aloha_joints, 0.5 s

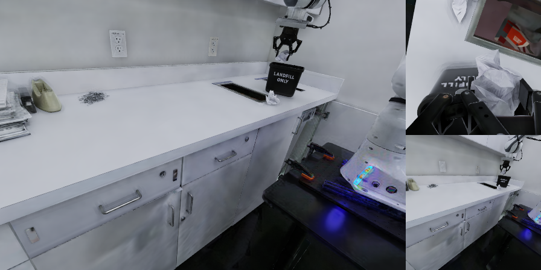R joints -11 12 -20 -103 4 118 41, 546 -311 213, 4 -2 -100, 96 27 3, 54. Camera 28 756 327, 60 -63 -49, -67 -73 10
[-0.186, 0.209, -0.357, -1.804, 0.072, 2.055, 0.715, 0.61]

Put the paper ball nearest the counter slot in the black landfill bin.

[-0.325, 0.479, -0.404, -1.431, 0.076, 1.866, 0.517, 0.17]
